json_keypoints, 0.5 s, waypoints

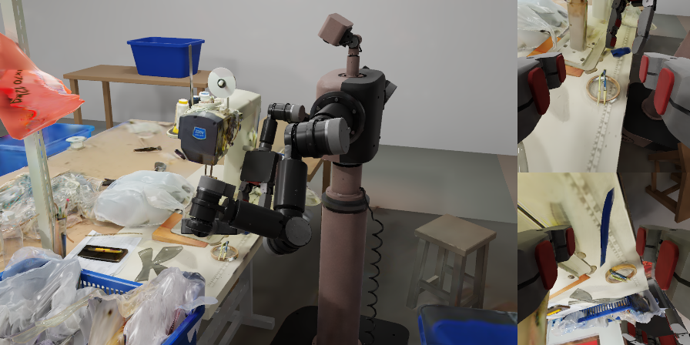R 298 154 32, 1 53 -85, -91 35 20, 90. L 289 385 131, 29 -85 -43, -95 -31 -2, 106. Camera -372 1719 847, 35 -87 -34, -93 -37 0
{"right": {"points": [296.1, 91.2, 134.0, 347.7, 134.8, 20.6, 247.6, 173.6, 43.1]}, "left": {"points": [254.2, 486.8, 183.4, 229.6, 364.8, 129.8, 349.2, 404.4, 132.7]}}

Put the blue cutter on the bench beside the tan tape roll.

{"right": {"points": [294.4, 58.4, 186.5, 352.8, 95.9, 70.2, 238.8, 142.7, 96.2]}, "left": {"points": [256.2, 488.6, 183.4, 232.0, 366.7, 129.4, 351.4, 406.7, 132.4]}}
